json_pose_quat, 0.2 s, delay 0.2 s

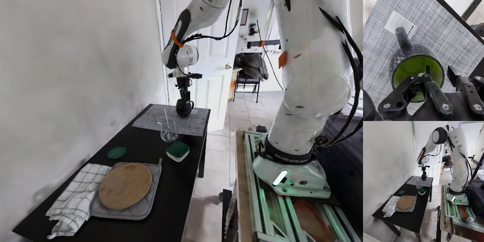R 430 -332 101, -15 15 -98, -56 80 21, 35. Camera 208 414 479, 28 -80 -54, -95 -30 -4
{"arm": {"position": [0.430, -0.332, 0.101], "rotation": [0.051, 0.303, -0.947, -0.094], "gripper": 0.035}}

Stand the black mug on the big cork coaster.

{"arm": {"position": [0.432, -0.328, 0.098], "rotation": [0.031, 0.302, -0.948, -0.091], "gripper": 0.036}}
